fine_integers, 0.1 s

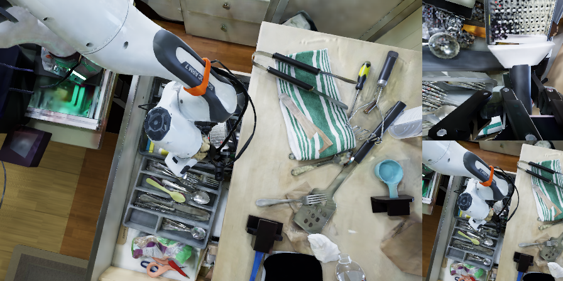R 541 -282 -61, 44 -14 -89, 89 22 40, 26. Camera 517 -305 750, -2 11 -99, 98 18 0
54093,-28222,-6136,17140,20737,2424,2621

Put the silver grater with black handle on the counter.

52641,-25765,-1341,17439,20930,2273,15
